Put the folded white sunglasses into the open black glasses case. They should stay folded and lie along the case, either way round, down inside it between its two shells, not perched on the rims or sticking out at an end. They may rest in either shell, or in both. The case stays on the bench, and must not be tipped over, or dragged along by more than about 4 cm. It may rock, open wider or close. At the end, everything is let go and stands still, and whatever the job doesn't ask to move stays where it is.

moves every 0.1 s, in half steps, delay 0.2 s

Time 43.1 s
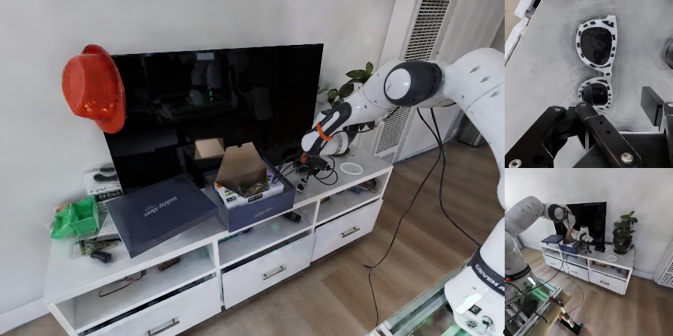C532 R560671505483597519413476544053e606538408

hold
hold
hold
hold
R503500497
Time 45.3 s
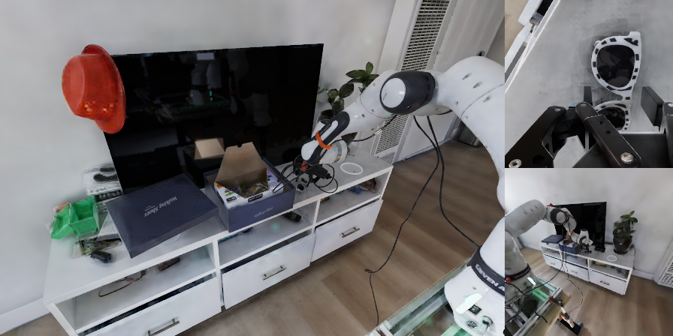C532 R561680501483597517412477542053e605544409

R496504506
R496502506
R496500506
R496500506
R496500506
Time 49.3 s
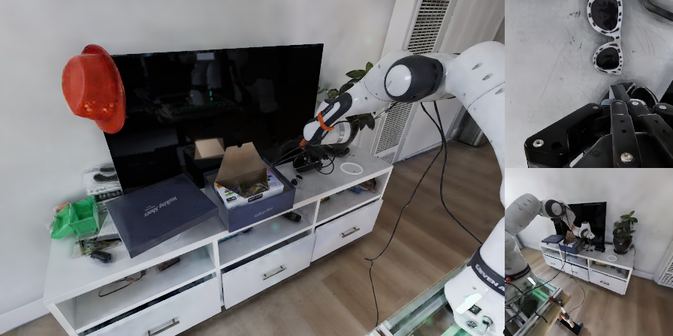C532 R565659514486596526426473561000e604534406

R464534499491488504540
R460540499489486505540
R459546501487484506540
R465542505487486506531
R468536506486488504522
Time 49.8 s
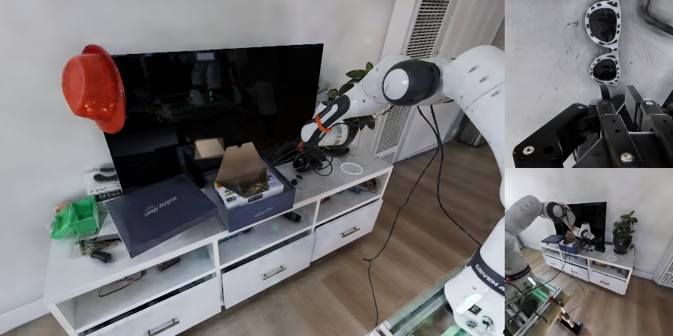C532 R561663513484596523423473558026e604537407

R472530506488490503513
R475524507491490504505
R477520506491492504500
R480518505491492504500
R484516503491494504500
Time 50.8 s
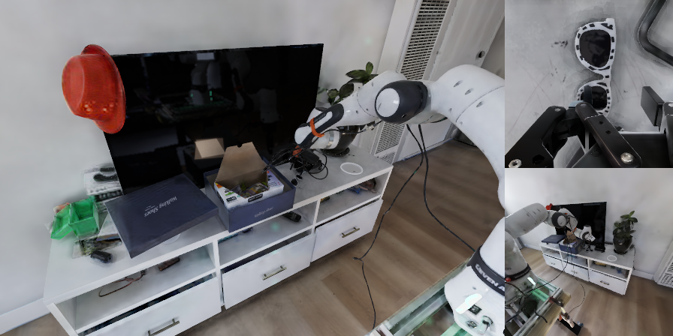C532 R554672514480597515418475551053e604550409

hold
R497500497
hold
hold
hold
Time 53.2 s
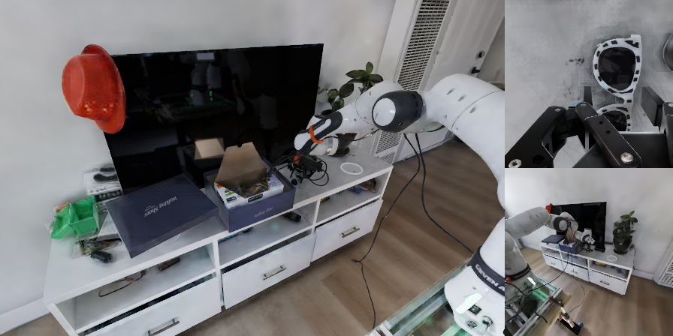C532 R555681510480597509416478550053e604556410

R498504510
R498502510
R498502510
R497502508
R497502508
R498502505
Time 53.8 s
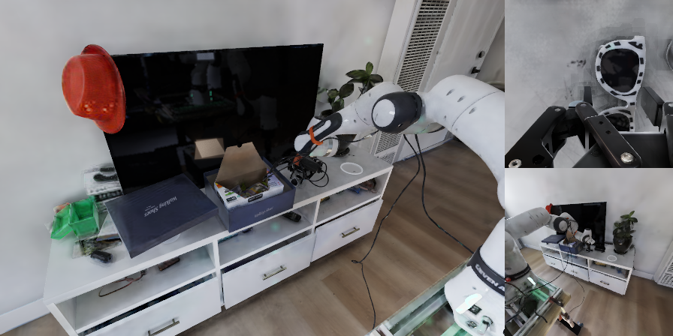C532 R555682510479597510416477550053e604557410

hold
hold
hold
hold
hold
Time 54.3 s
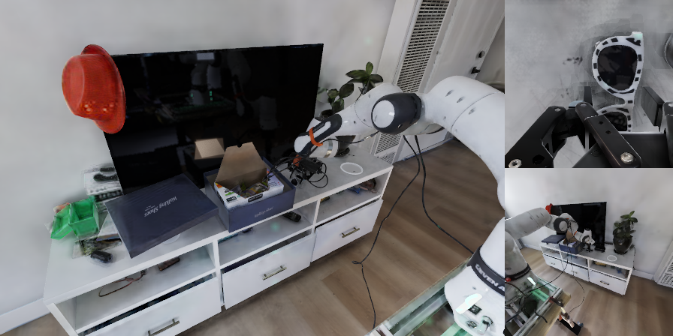C532 R554682511479597512417476550053e604557410

R501500497500498500460
R501500497500498500460
R501500497500500500460
R501500497498500501461
R501500497498500501470
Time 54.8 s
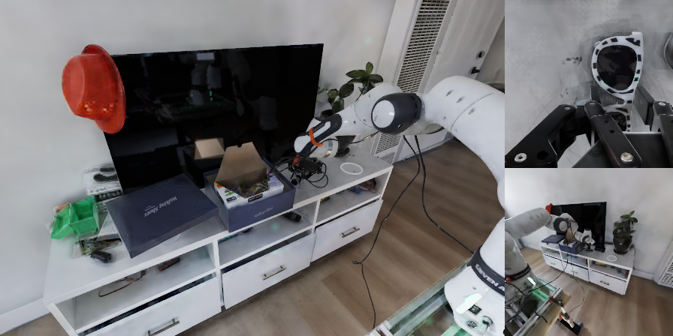C532 R554682511479597512416475549035e604557410

R501500497498500501473
R501500497498500501473
R501500497499500498473
hold
hold
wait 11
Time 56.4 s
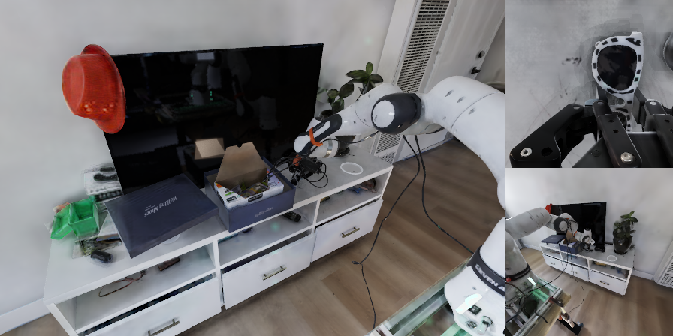C532 R554682511479597512416475549027e604557410

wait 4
R502466499500506500490
R502432499500510500490
R502394499501514502490
R500366500503516501490
R513366509503524501490
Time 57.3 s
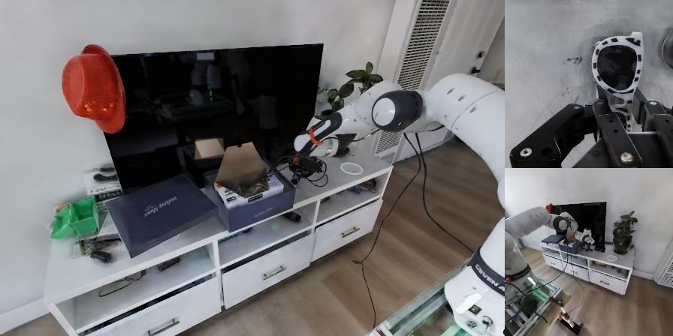C532 R555679511480597512417476551027e604554410

R527376516503532501490
R545416530501538502490
R554450541501542502490
R557478553503544501490
R557494562503544503490
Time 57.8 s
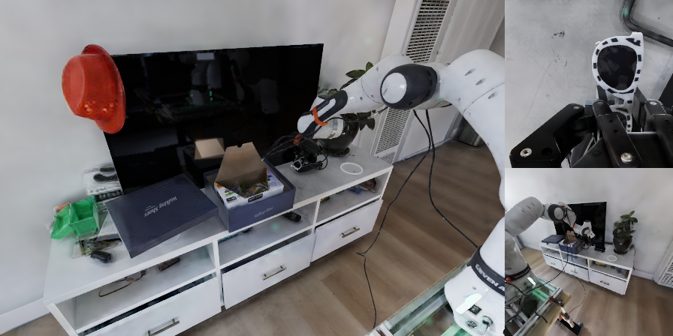C532 R559658516483597517428476565027e604539407

R550498571505540502490
R540502576506536504490
R527506573506528504490
R516512568504518505490
R507516563504510505490
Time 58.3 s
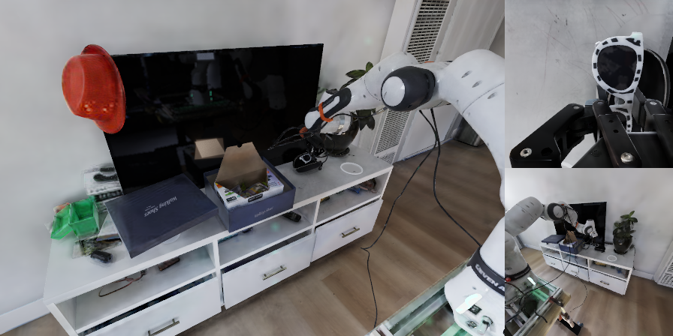C532 R573655524490597522447476581027e605540408

R503516558504506505490
R503516554505504506490
R503514549505502506490
R501512546505502506490
R501510541505500506490
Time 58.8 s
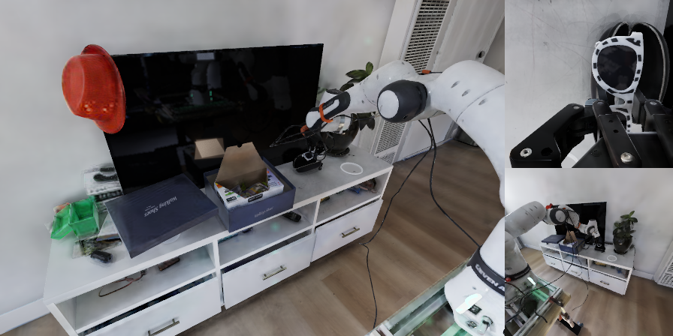C532 R577656531492597523452476585027e606547410

R500510539503500505490
R500510538503500505490
R499508536504500505490
R496508530505500506490
R494508525505500506490
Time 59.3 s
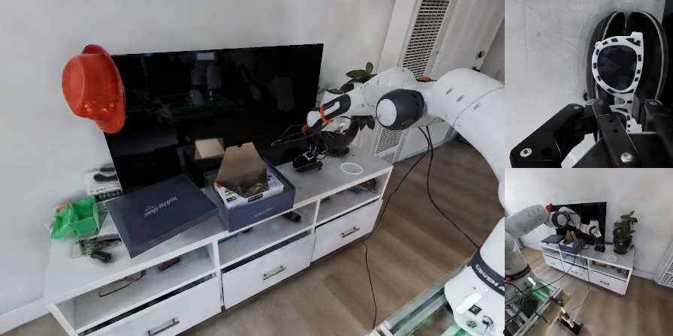C532 R579657535492597523453476585027e607552411

R492508521505500506490
R493506519503500507490
R493504519503500505490
R493502519504500505490
R492496517504498505490
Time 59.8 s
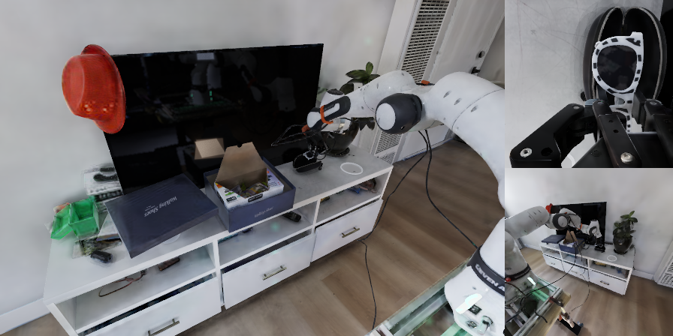C532 R580658536492597523454476585027e608555411

R491492513
R493490510
R495492504
R498496501
hold
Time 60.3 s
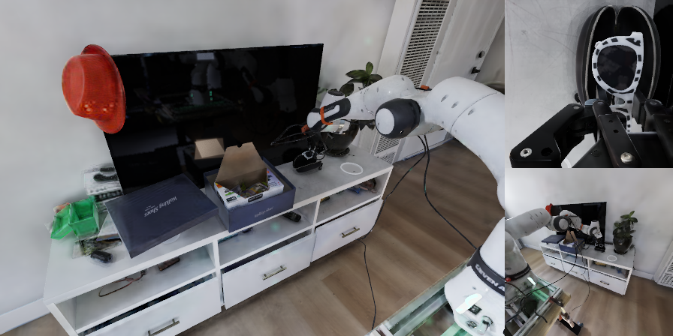C532 R579658538490596525455473585027e608558411

hold
hold
hold
hold
hold
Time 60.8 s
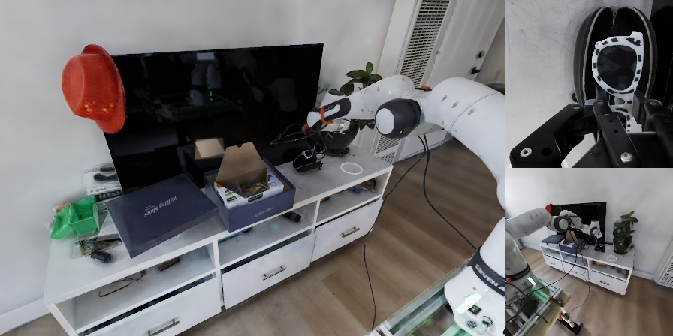C532 R579658538489596525454473584027e608559411

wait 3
R499522507505500502490
R494542516511498504490
R491560524519498507490
R489568529521498508490
R491552528519500507490
R492542526518500505490
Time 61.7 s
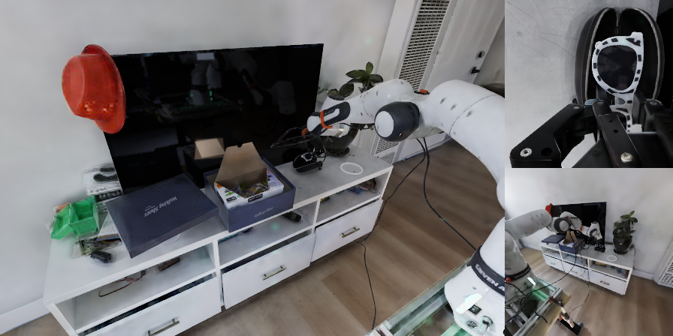C532 R578664539488595528453470583027e609561411

R493530523516500506490
R492522521513500505490
R493520519513500505490
R493516519513500505490
R494516516513500505490
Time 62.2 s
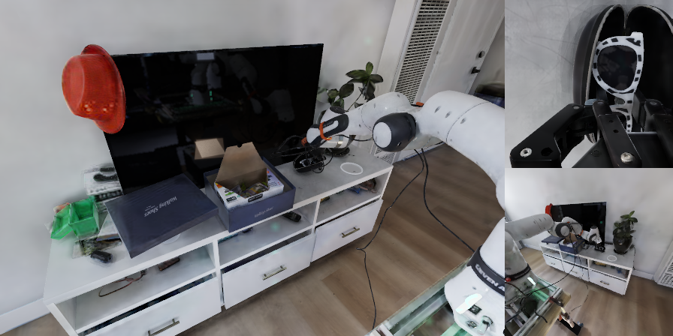C532 R578672540485593534454464581027e609569411

R492516517513500505490
R493516519514500507490
R491516519517498508490
R493512519517498508490
R494506516513500505490
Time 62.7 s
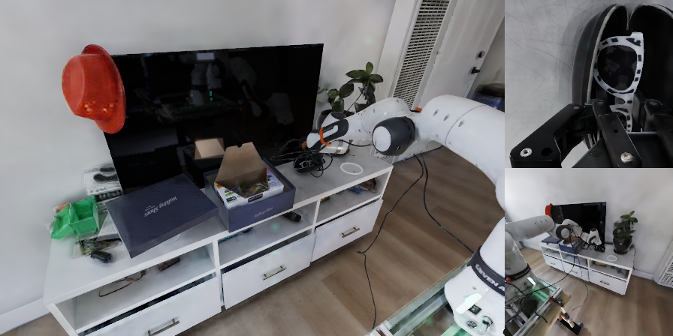C532 R577676541483591538456458579027e610572411

R495502513510500502490
R494498511507500501490
R494498511505500502490
R494498511505500502490
R495498509
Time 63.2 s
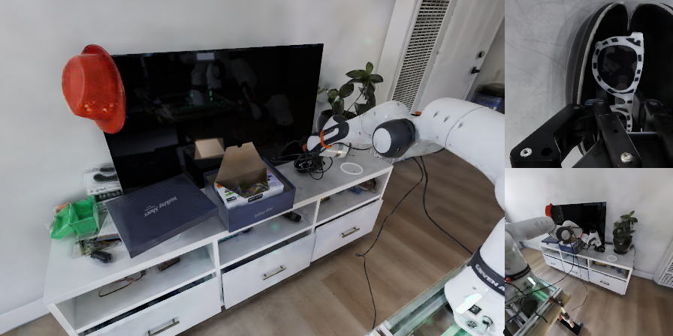C532 R577677542481589541456455578027e610574410

R496500506
R497500503
hold
hold
hold
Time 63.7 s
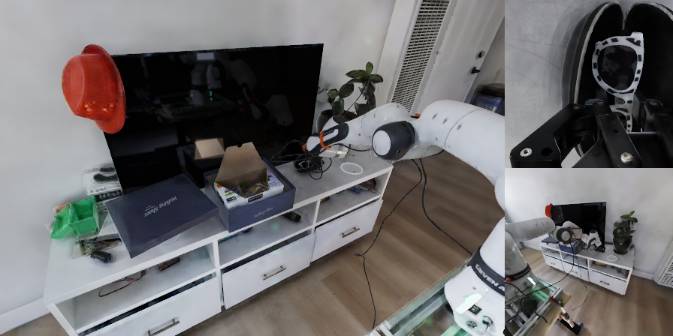C532 R577677543480588543457452577027e610576410

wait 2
R500504500
R500506500502500499490
R500506500500500500514
R500506500500500500508
R499506498500500500508
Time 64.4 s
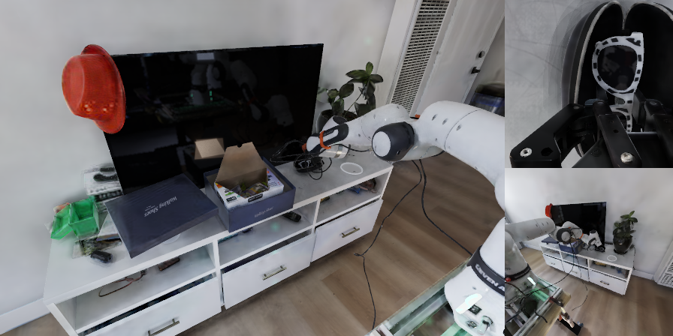C532 R576677543480588544457452576027e610577410

R501506497
hold
hold
hold
hold
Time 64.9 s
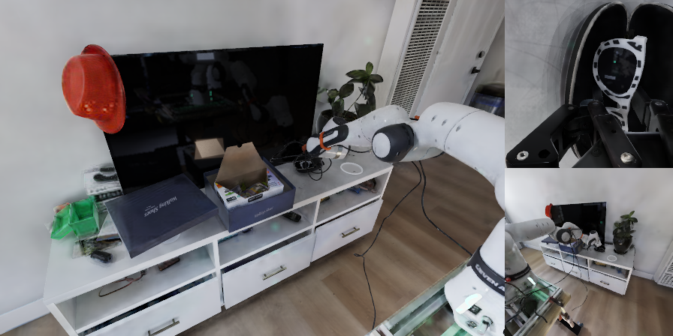C532 R576678543480588544457452576035e610577410

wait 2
R501494497
R502490495
R505482491500500500506
R507478486497500499506
R508478483
R506480484
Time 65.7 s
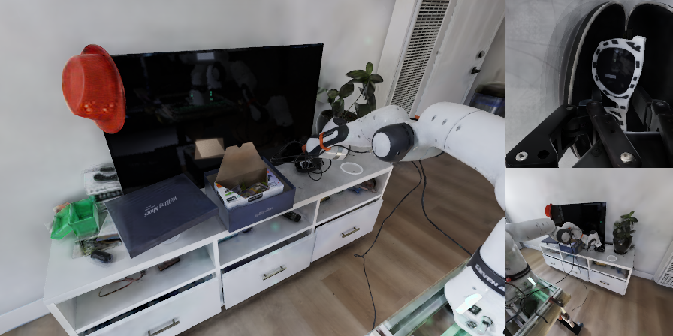C532 R576677544480587546457450575039e610577410

R504482485
R505486487
R505488487
R503490488
R503494488
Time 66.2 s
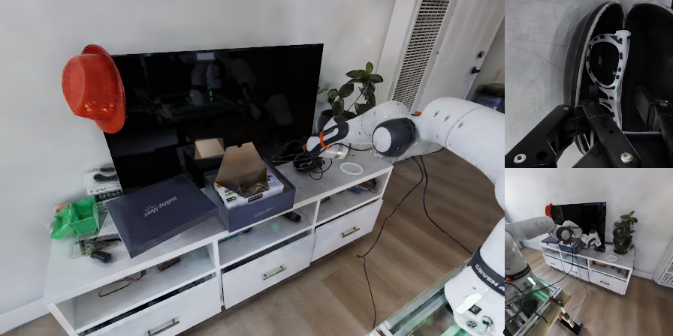C532 R577676543480587545457451575041e610573411

R504500485
R503510483
R504514485
R503512492
R501508497
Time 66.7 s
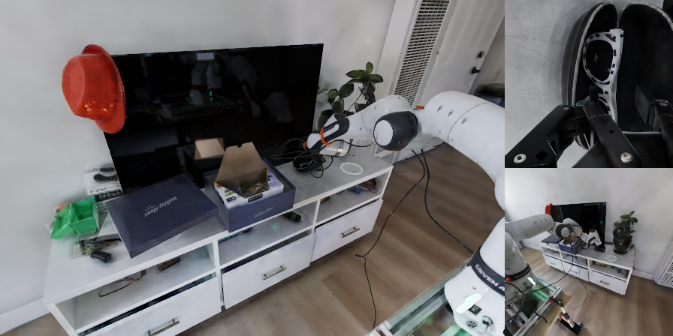C532 R577673542480587544457452576041e610569411

hold
R500500504
R500500504
R500500504
R500500504
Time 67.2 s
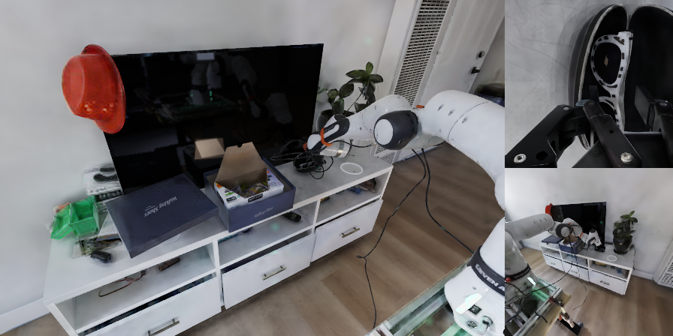C532 R577675541480588543456453577041e610568411

R500500504
R500500504
R498500505
R498500505
R499500503
hold
R498504501
R498504501
R502488495
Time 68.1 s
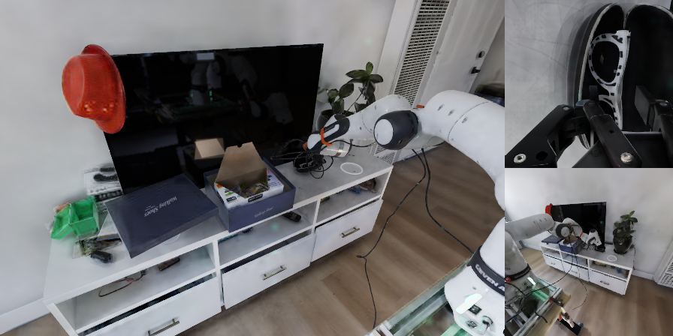C532 R577674542480588543457452576041e610568411

R505472487
R510450478497500499500
R515434465494500496500
R520406449486500493500
R525386434481500491500
R525408436481500491500
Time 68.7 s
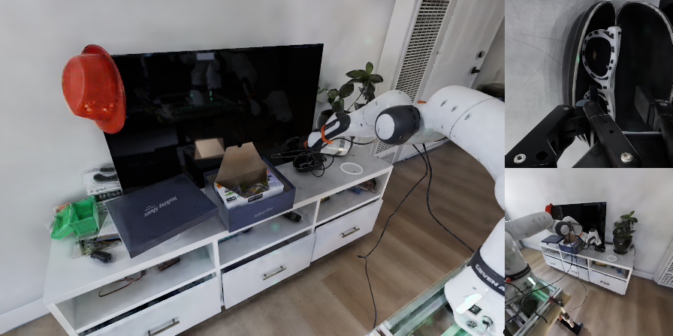C532 R578670542480587545457451576041e610563412

R525438440482500490500
R521472446486500493500
R520494453488502492500
R517502461490502493500
R514500469493502494500
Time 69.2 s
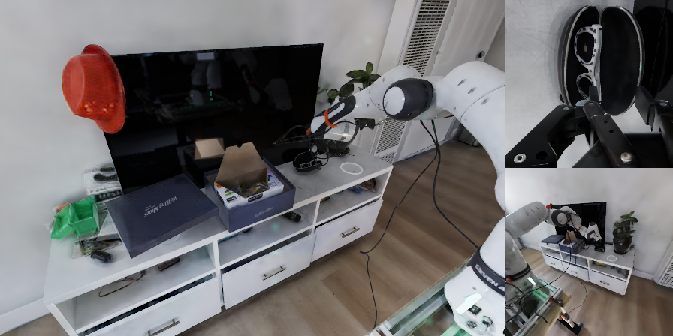C532 R579656538481589541455455577041e610547411

R510496473494502496500
R507498477495502498500
R505502482495502498500
R504504489
R500506496
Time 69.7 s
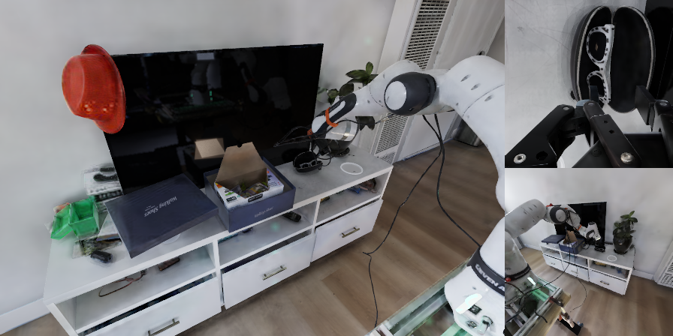C532 R581656535484591539454458578041e610543410

R498506501
R497504503
R498502505
R499502507
R499502507
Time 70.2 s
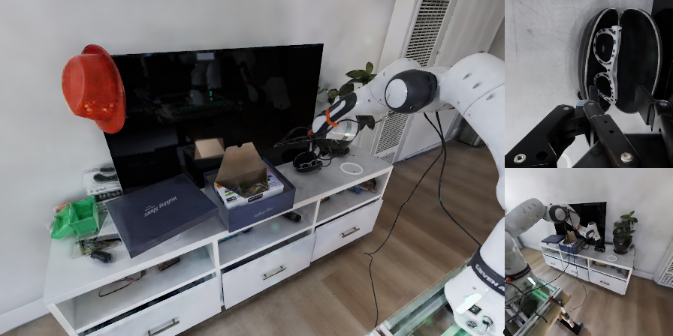C532 R581656533484591537455460580041e609542410

R499502507
R499502507
R499502507
R499502507
R499502507
R498504505
R500504504
R501504502
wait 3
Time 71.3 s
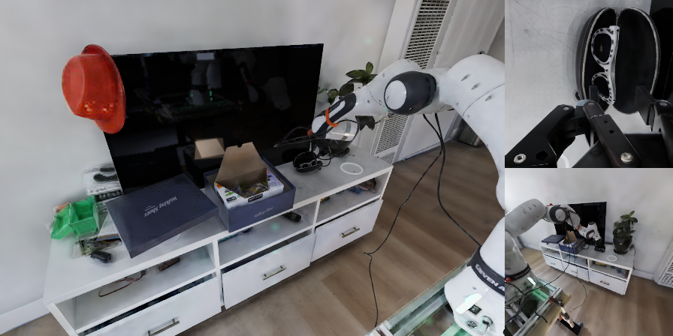C532 R581657534484591538455459579041e609543410

hold
R514510483494500501500
R526522466487498500500
R536544448483498497500
R538560439482498495500
R530552445487498495500
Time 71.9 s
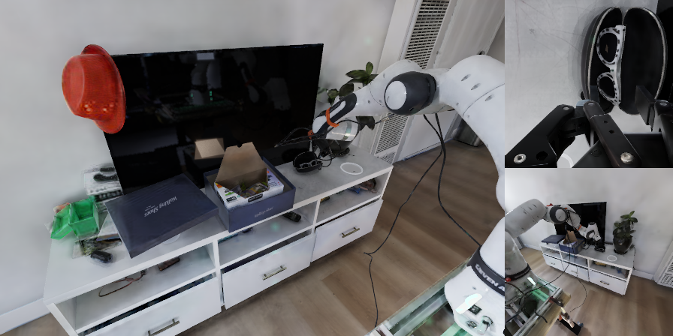C532 R582659532485593535455462581041e610543410

R520564453489496494500
R514570463489496494500
R510556473491496495500
R505558487496496495500
R501554497
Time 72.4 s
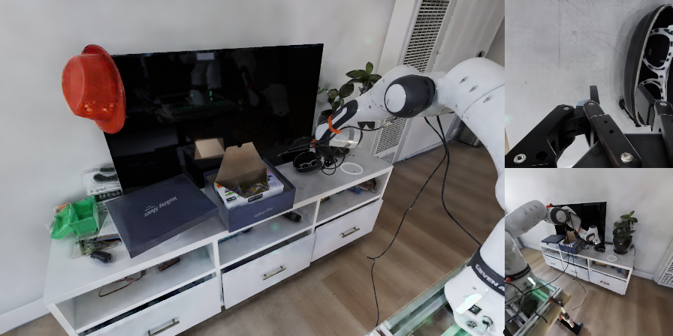C532 R587670524487596526455471584041e611545411

R497544503
R492530512
R488518521
R484498527
R485486529
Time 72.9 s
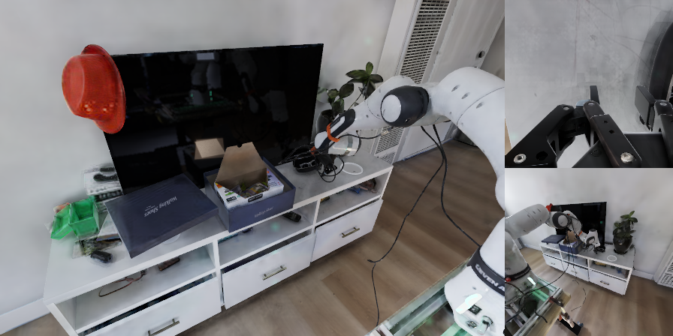C532 R588679523488596525454473584041e610552412

R485478529
R486474526
R489482520
R492490512
R496498506
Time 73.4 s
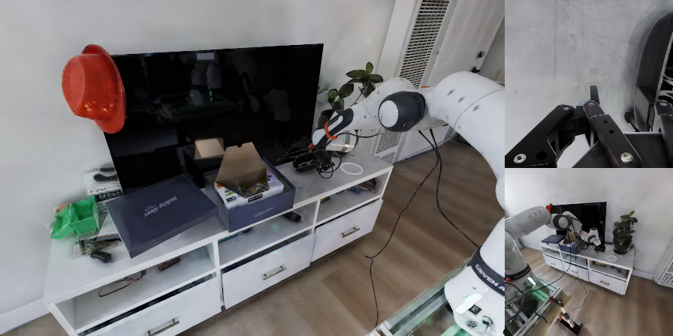C532 R585676527488596525453472584041e610555412

R499502503
R499504503
R501504502
R501504502
R501504502
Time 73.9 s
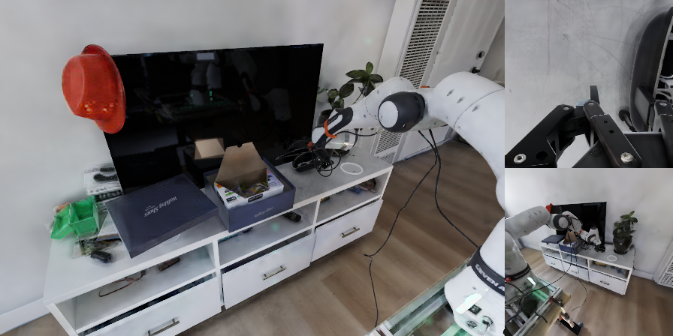C532 R584674528488596525453472584041e610555412

R501504502
hold
hold
hold
hold
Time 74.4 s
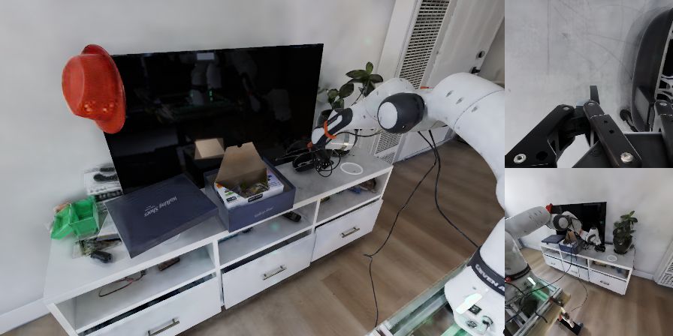C532 R585675528488596525453473584041e609555412

R498496501
R498496501
R504476489
R511456480503500503500
R512422474507500506500
R514396467510500507500
R513378461510498508500
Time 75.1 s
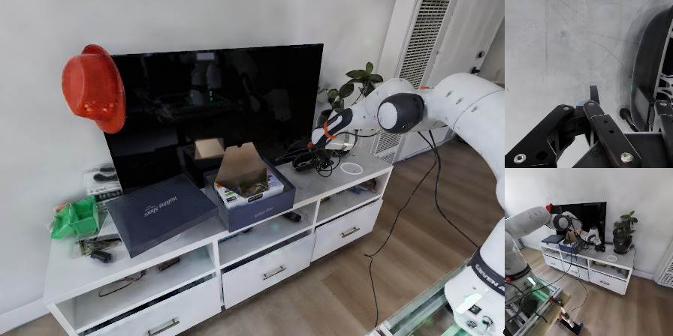C532 R585674529488596527453471583041e610554411

R510370454509496511500
R506402451505496511500
R505438449502496508500
R503468454499496507500
R500488461500496504500
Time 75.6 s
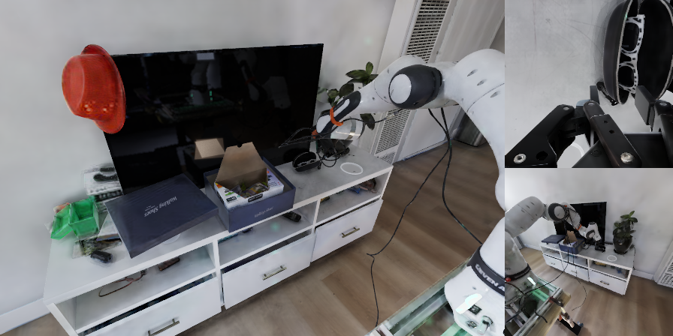C532 R587656530486593534455463582041e611538409

R498494468500496504500
R498492472500496504500
R499492474497496503500
R503496477
R504502480
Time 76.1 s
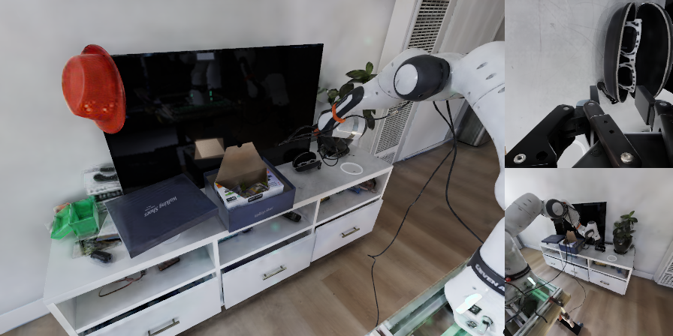C532 R587653527484592535456462581041e612533408

R504508485
R501510493
R500508500
R500504504
R499502507
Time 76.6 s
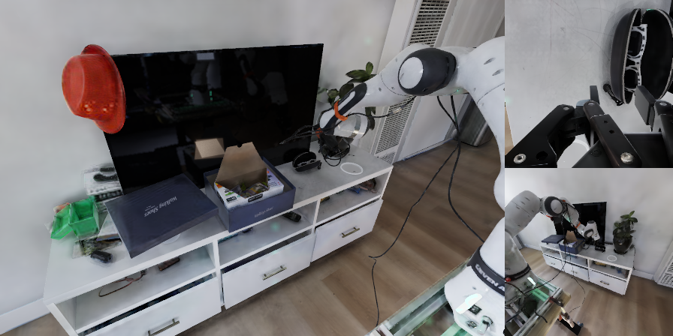C532 R587653524483593533455463581041e613530407

R499502507
R499502507
R499502507
R499502507
R499502507
R498504505
R500504504
R499506503
R501504502
